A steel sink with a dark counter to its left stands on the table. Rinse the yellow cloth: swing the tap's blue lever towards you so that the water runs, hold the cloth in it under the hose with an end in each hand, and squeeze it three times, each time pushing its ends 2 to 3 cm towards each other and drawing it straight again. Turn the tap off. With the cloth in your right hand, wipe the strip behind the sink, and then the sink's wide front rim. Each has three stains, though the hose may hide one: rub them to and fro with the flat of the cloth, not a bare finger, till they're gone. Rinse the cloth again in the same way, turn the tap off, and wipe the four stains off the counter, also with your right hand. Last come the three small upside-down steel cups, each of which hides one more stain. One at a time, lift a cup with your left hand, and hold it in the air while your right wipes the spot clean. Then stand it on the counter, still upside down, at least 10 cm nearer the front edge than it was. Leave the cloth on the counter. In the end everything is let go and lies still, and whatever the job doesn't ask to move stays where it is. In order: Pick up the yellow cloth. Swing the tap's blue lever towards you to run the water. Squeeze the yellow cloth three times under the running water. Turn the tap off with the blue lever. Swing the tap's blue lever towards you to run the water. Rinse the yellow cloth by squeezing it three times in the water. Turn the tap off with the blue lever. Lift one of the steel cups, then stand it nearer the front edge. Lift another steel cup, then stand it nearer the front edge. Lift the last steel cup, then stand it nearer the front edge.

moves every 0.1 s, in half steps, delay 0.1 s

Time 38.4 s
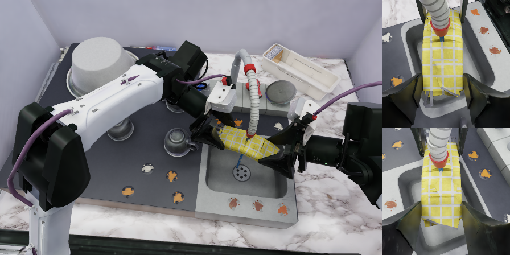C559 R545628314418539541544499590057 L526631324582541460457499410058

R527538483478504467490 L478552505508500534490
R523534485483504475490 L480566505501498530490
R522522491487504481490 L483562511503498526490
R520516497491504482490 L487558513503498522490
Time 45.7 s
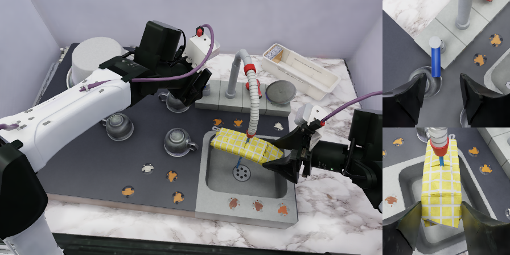C559 R548630313417537542545500589057 L505626359560560553561508422049

L499504528506488506500
L499504526506490506500
L501502524506492504500
L499498518506494504500
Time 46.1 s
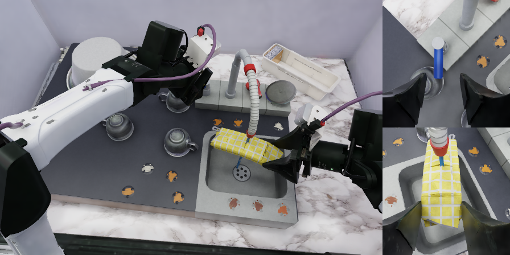C559 R548630313417537542545500589057 L505627361557561555564510423049

L499492512506496502500
L500490510
L502492506
L502496502
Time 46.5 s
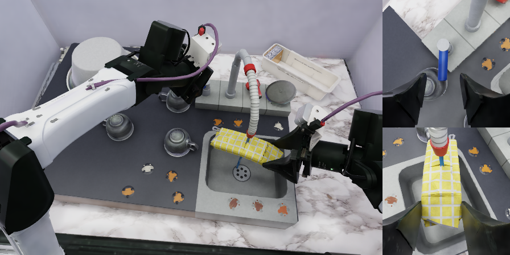C559 R548630313417537542545500589057 L504627363555560558565512425049

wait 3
R504500508498498500490 L502510502
R509498514498496498490 L502522506500504500500
R522498531496492494490 L505544512500506500494
R532492546496488490490 L505566516500508502494
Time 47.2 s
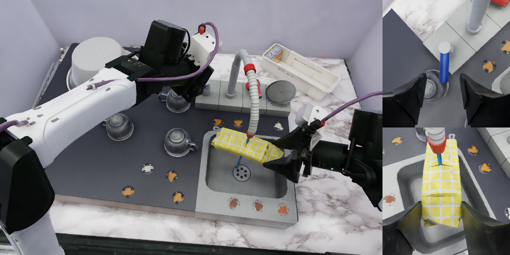C559 R548631314417538541545501590057 L505626364555559559565513426048

R539484560497484486490 L503574514498508502490
R539484560497480484490 L500574508496508504494
R531490555493476484490 L500552502496508502500
R527492551491476484490 L496530498498506500500
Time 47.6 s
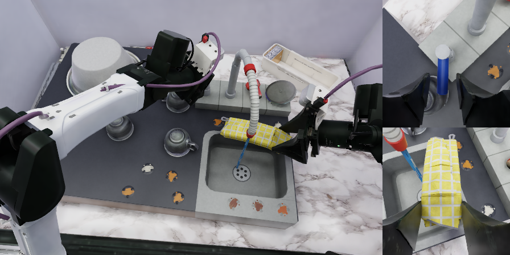C559 R555630325418544537540498592057 L507634366556559558564514424038

R512496549489474485490 L494520494498506500500
R502498548489474483490 L492520492
R488498545487474481490 L490520493496504502500
R480502541487476479490 L490520493496504502500
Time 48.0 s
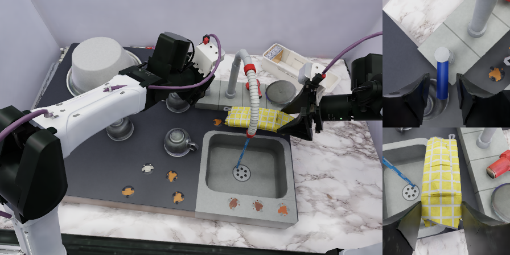C559 R558628337417549528530497595057 L508635367557558558563514424038

R475504525487478481490 L490518493
R481506511485484485490 L492510496
R492508496485490489490 L494500500500502500462
R498506490488496491490 L496496500500500500462
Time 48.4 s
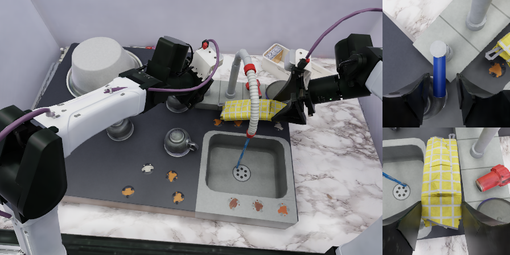C559 R554627344418554519520496598057 L507638365557560556562513423031

R499506488490496493490 L498496500500500500476
R497504488492498492490 L502496496498500498484
R498502490492498492490 L502496496498500498484
R498502492492498494490 L502496496498500498484
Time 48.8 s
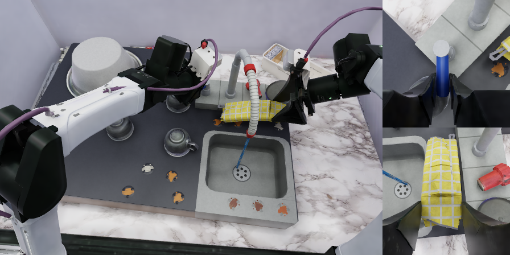C559 R555628343419555517519498598057 L506638366557560556562514423017

R498502492494498494490 L502496496
R498502494494498496490 L502496496
R500506496 L500496498500506500490
L500496500502512500490
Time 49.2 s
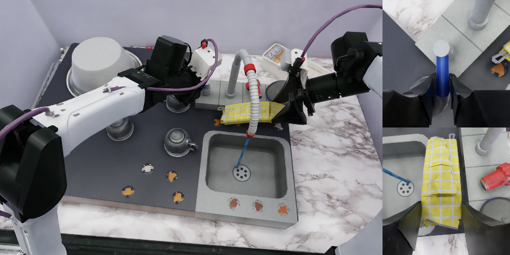C559 R554628342420558515518500598057 L506638366557560556562514423017

L496496506504526502490
L495496512506540506490
L493496518510552507490
L493496522514560509490
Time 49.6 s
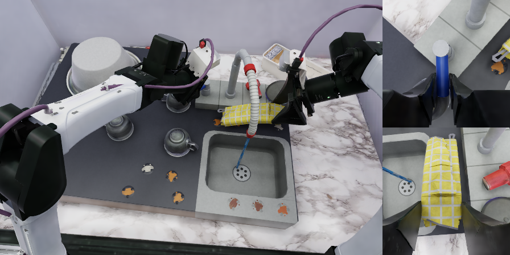C559 R554629342420559514518501598057 L506638366563559551555512417017

L493496526518564509490
L495494530522566509490
L498494532524564509490
L500496534528560507490
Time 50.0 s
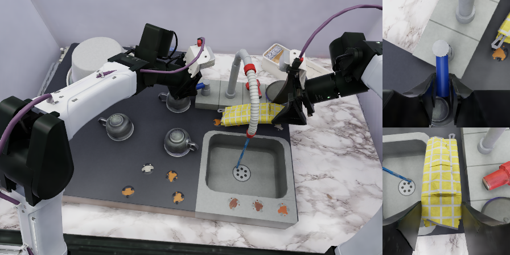C559 R554629342420559514518501598057 L505638368573560533532512406017

L502496532528550505490
L504494534532548504490
L506494538532550502490
L506494536532542502490
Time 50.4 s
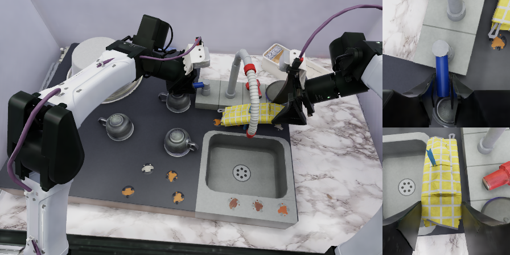C559 R554629342420559514518501598057 L504638370579559518512514402017

L508494534532536500490
L508494534534530500490
L508494534530524501490
L508494532530520499490
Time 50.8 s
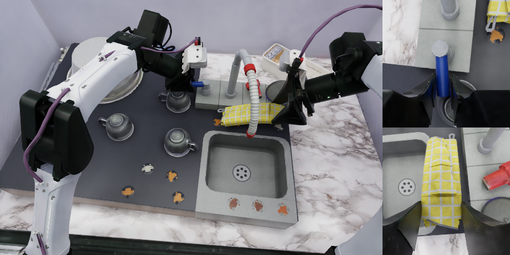C559 R554629342420559514518501598057 L504638370580559510501515401017

L508494532528516499490
L507494530528512499490
L507494530526512499490
L507494530526512499490
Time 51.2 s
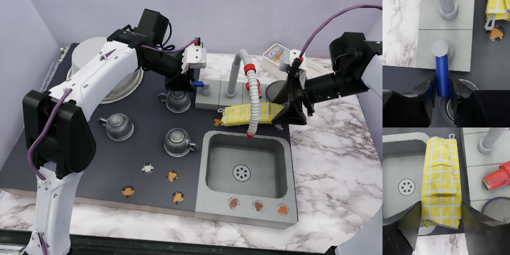C559 R554629342420559514518501598057 L504638371580559508497517401017

L507494530526510499490
L507494528524508499490
L507494528522506499490
L507494528522506499490
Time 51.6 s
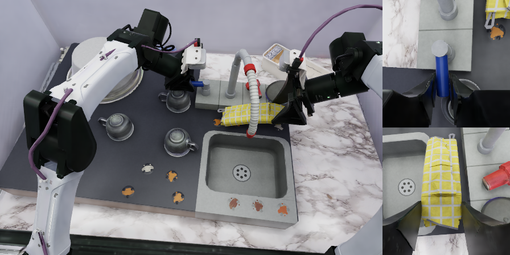C559 R554629342420559514518501598057 L504638371581559507495518402017

R500508500 L508494532522508497490
R500518502 L510494536522512497490
R498536502500500498490 L510494538522512497490
R498552502 L512494537522512497490
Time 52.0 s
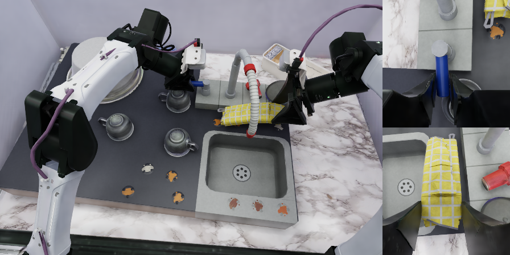C559 R554628343420559514518500598057 L504638371581559505493519402017

R498562498 L512494537522510497490
R498558496496500496490 L512494539524508497490
R498552498 L512494537524504497490
R498550496496500496490 L512494537524502497490
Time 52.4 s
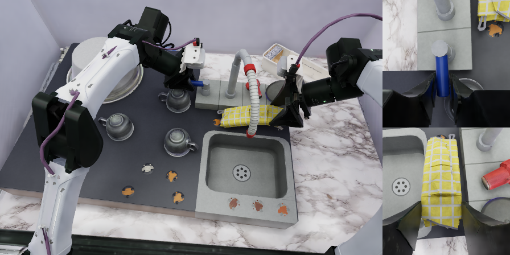C559 R554633344420558515518498598057 L504638371581559502489519402017

R500552494492502496490 L512494537524502497490
R500552492492502496490 L512494537524502497490
R500550492492502494490 L512494537524502497490
R500550490492502494490 L512494537524502497490
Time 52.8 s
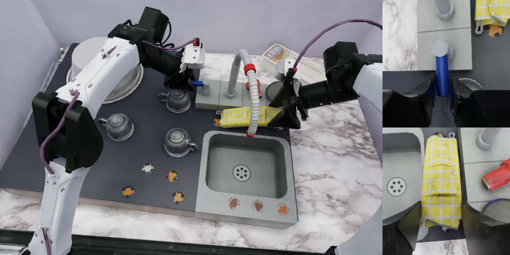C559 R554636344420558516517497598057 L504638371581559502489519402017

R502546490490502495490 L512494537524502497490
R501542488490502495490 L512494537524502497490
R503538488490502495490 L512494537524502497490
R503536486490502496490 L512494537524502497490
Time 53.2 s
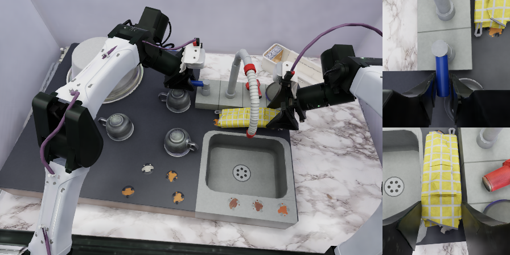C559 R554638345420558516517496598057 L504638371581559502489519402017

R503534486490502496490 L512494537522502497490
R503534486490502496490 L512494537524502497490
R501528488490502496490 L512494537524502497490
R502518492494502496490 L512494537522502497490
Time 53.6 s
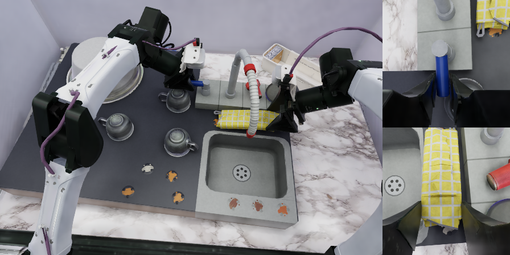C559 R554641344421559515517498598057 L504638371581559502488519402017

R500508496 L512494537522502497490
L512494537524502497490
L512494537524502497490
L512494537524502497490
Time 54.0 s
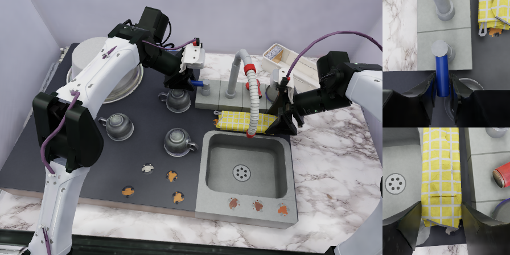C559 R554643343422561514518500598057 L504638371581559502488519402017

R500496500 L512494537522502497490
R500496500 L512494537524502497490
R500496500 L512494537524502497490
L512494537524502497490
L512494537522502497490
L512494537522502497490
L512494537524502497490
L512494537524500497490
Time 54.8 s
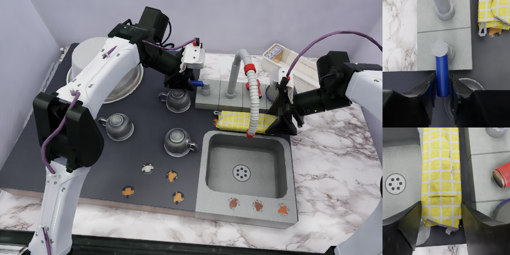C559 R554643343422561514518500598057 L504638371581559501488519403017

L512494537524500497490
L512494537522500497490
L512494537522500497490
L512494537522500497490
L512494537524500497490
L512494537524500497490
R500508502 L507494522522494497490
R500520502 L504496508520486497490
R510528502 L504496504518484499520
R518536501500502500490 L502496500512484501520
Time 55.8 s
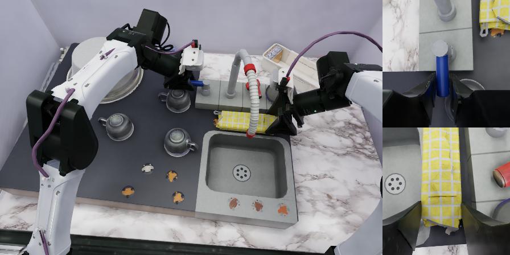C559 R554643343422561514518500598057 L504638372583556505490524403017

R538532498 L496488500504486506521
R554530495500504500490 L495478488498488506500
R570526493500506498490 L489458477494488506506
R573524484496506500490 L484442467492490504500
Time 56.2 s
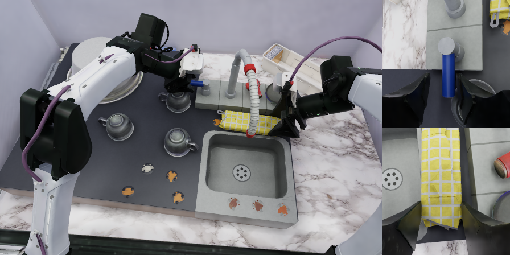C559 R558645343422561517520498598057 L504639374583555512493531405038

R561524479494502500490 L480428461490490504507
R551522477492500500490 L476424455488490505505
R527518485492498500490 L480436455486490505505
R512514491492496500490 L482448459484490505500
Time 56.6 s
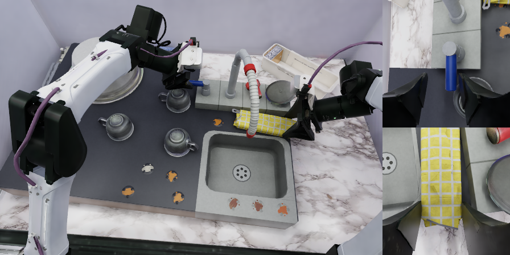C559 R567646342423561520523497597057 L503631373583555514493533406046

R492512498492496500490 L484464465484490505500
R478510503492496500490 L486474469484490505500
R466510506492496502490 L487480471484490505500
R456510508494496502490 L487480471486490505500
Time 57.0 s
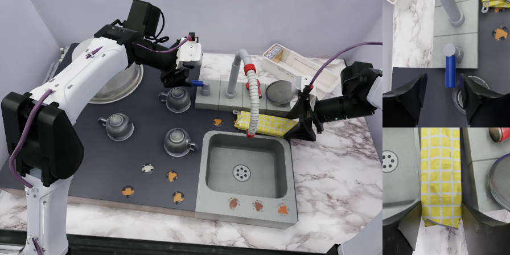C559 R567646342423561519521497598057 L503628372583555514494533406047

R455510512 L487480473486490505500
R455510514 L487480473486492505500
R455510512496500502490 L489484475488492505500
R454510510 L493492480490494504500
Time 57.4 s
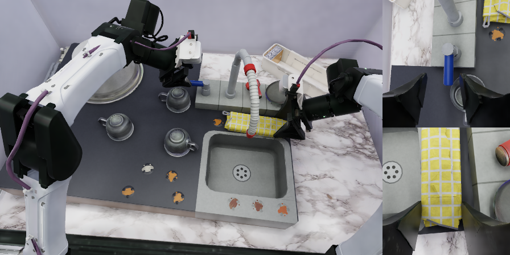C559 R559646342422561515518499598057 L502626370582555514495531405047

R454510508496498500490 L497502488492496504500
R454510508 L500510494494500502500
R456510508496498500490 L500512498
R456510508 L502508504
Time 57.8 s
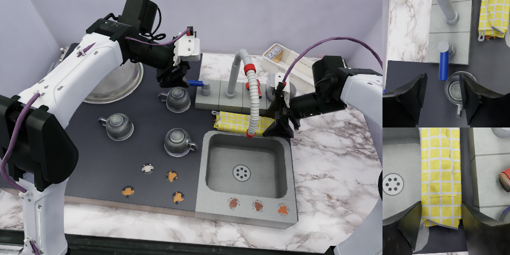C559 R552646343421560513515499599057 L500625368581557514498527404047

R456512510498500500490 L504506504
R457512512498500500490 L506506506
R457512512498498500490 L504508506
R456514510 L504508506
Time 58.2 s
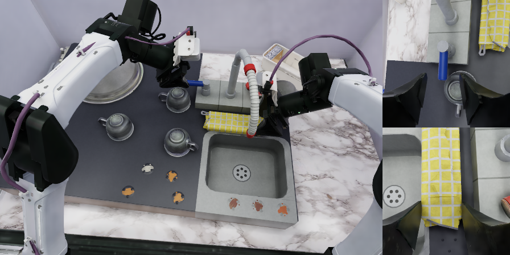C559 R544645343420559511513499599057 L500624368581557514498527404047

R457516512496498500490 L502510504
R457516516 L504514502
R457516518496498498490 L504514502
R455512522500498498490 L504510500
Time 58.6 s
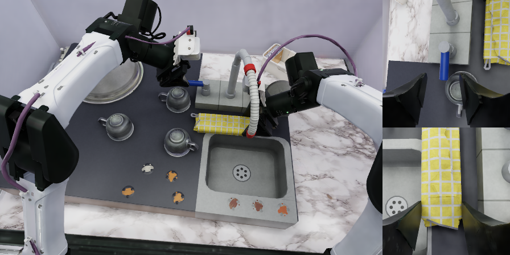C559 R537646343420559508510500600057 L500624368581557514498527404047

R453508524500496498490 L502504500
R451508526502496500490
R453508526500496500490
R453508526
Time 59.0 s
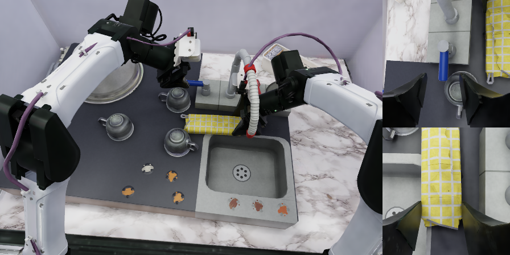C559 R530646343419559504506501600057 L501626368580558514497527404047

R457508526500498500490
R459508524502498498490
R467508524
R473508521500498498490
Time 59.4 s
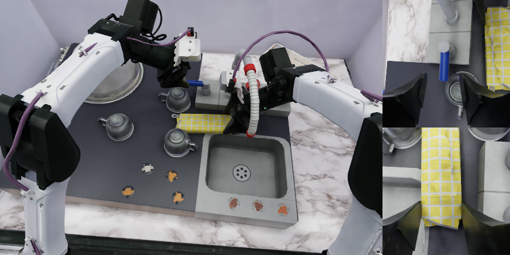C559 R524646345419559502503501600057 L501625369581557514497527404047

R481500519
R489496517
R495490510
R496486508
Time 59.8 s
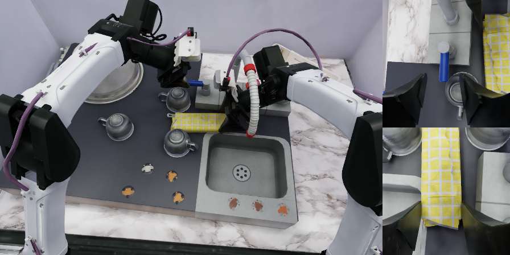C559 R521646346419559501502500600057 L501626368581557513497527404047

R496482508
R496482508
R496484508
R498488508
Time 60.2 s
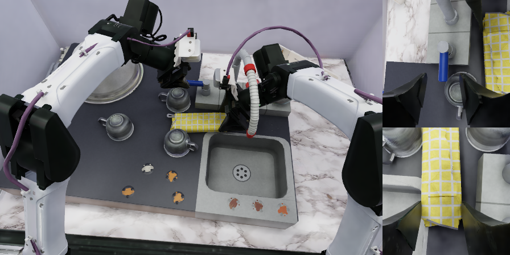C559 R521644345419559501502501600057 L501626368581557513497527404047

R498488510
R498488510
R497488512
R497488512
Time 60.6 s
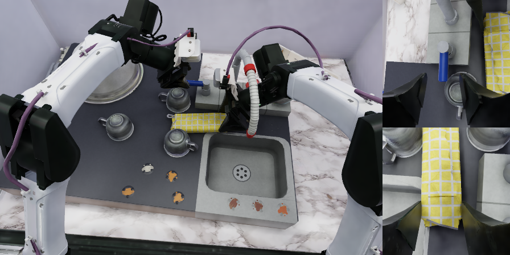C559 R521644345419559500502502600057 L501626368581557513497527404047

R496490510
R498498506
hold
R500504502
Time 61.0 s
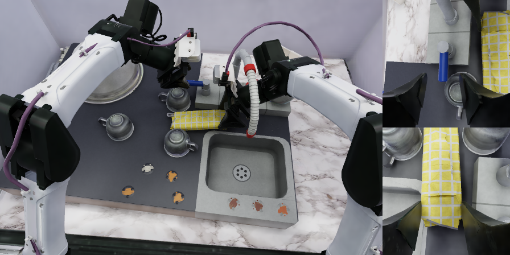C559 R520642346419559502503501600057 L501626368581557513497527404047

hold
hold
R500504500
R500506500
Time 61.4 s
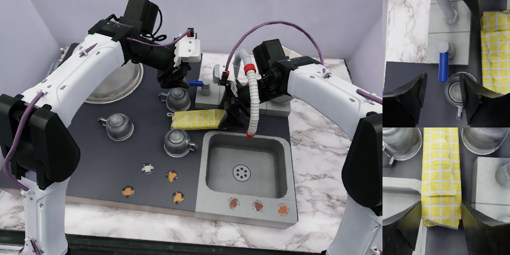C559 R520642347419559502503501600057 L501626368581557513497527404047

R500506500
R500504500
R500504500
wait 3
R500502502
R500506504
R502514504
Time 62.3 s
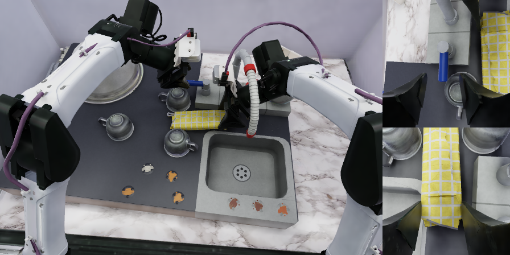C559 R520643347420559502503501600057 L501626368581557513497527404047

R502520506
R508522506
R514524503504502502490
R526524501504504502490
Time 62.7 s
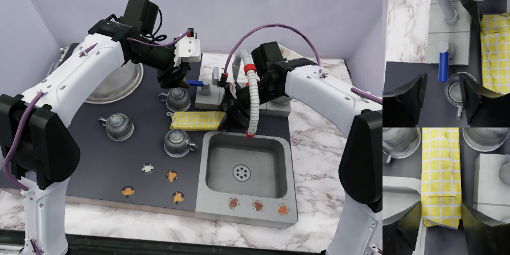C559 R520645347420560501503502600057 L501626368581557513497527404047

R534524494504504500490
R552516491502508500490
R571518486502510496490
R589518482500514494490
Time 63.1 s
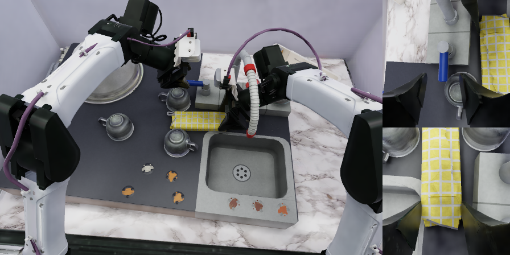C559 R522646347418557502503500600057 L501626368581557513497527404047

R597518477498514492490
R595518473498514490490
R593518471498512490490
R592518465496510490490
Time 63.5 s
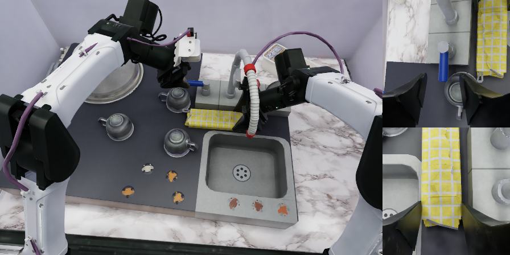C559 R533646347418557509510499599057 L501626368581557513497527404047

R592518465496508490490
R590516463496508490490
R586516462496506490490
R570516464496504492490
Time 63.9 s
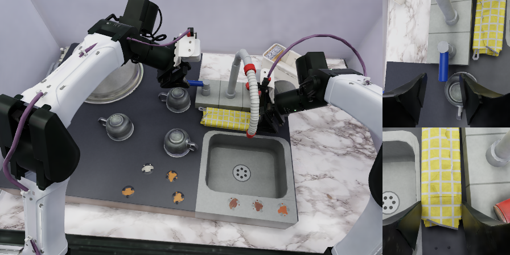C559 R543646347419557513515499599057 L501626368581557513497527404047

R556516467496502492490
R536506468496500492490
R524496469496500492490
R520472465496500494490
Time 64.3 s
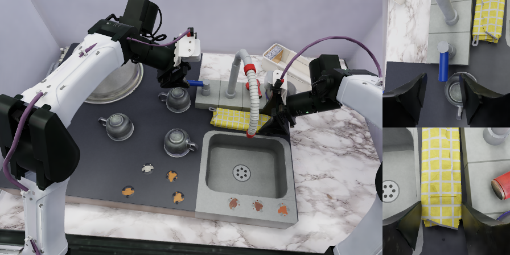C559 R551646345420557515517499598057 L501626368581557513497527404047

R518446461
R514418461498500498490
R510392467
R506394454508500504490
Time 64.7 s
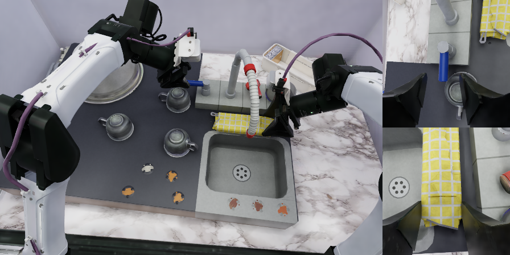C559 R552642342421560512517503598057 L501626368581557513497527404047

R505410432506500506490
R501442406502500508490
R497470390498500508490
R492492384496498510490
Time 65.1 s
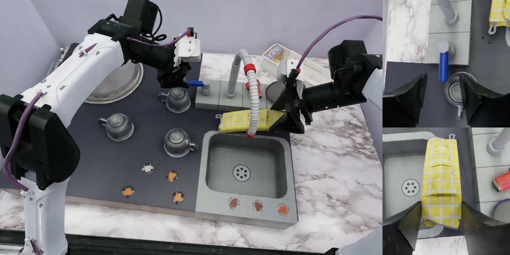C559 R552629337421559516518497598057 L501626368581557513497527404047

R488500388497498512490
R487500397501498512490
R487498407501500514490
R488496428503500512490
